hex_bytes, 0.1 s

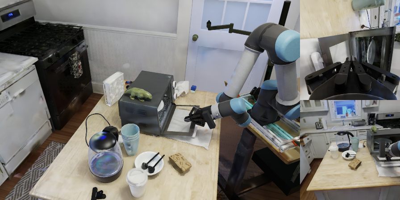R 200 839 992, -76 56 32, -49 -83 27, 1. Camera 951, 0 58 81, 100 0 0

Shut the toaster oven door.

84476276D7E47CC7F5FFF
